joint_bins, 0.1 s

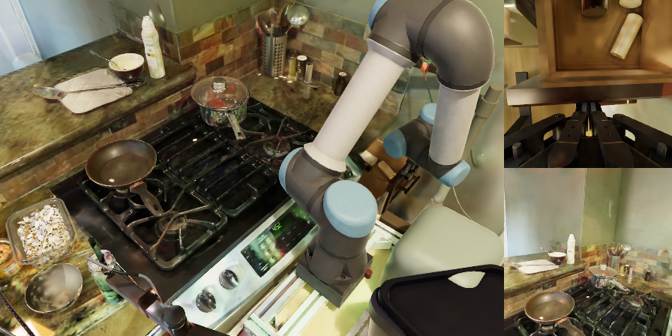R joints -285 -59 131 -170 -85 255, 497 27 143, 15 4 -99, 99 0 15, 1. Camera -534 -210 1052, 52 50 -69, 69 -72 0

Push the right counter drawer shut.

129 128 127 130 131 129 0
